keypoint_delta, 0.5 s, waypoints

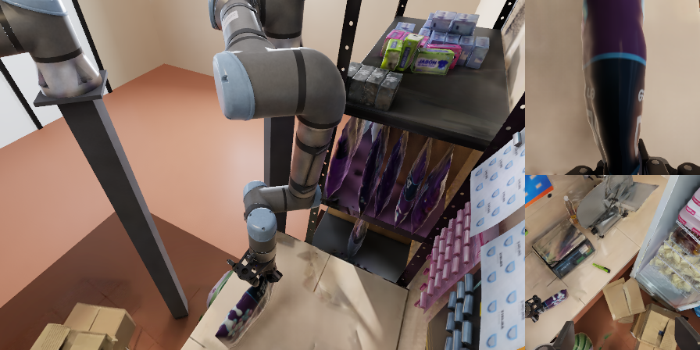R -483 -25 387, 13 89 -43, -96 1 -27, 88. L 3 901 459, 2 100 3, -78 -1 62, 15. Camera 1064, 0 69 72, 100 0 0

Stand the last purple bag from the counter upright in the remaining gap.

L447435426606432619584432638
